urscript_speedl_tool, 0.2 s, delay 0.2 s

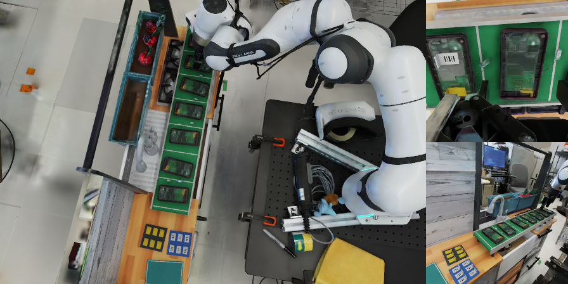R -56 1175 632, -18 98 3, -21 -1 -98, 79. Camera 1291, 0 97 25, 100 0 0

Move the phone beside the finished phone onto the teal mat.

speedl(in_tool([0.031, 0.008, 0.060, 0.00, 0.00, 0.00]), a=5)
rq_move(26)
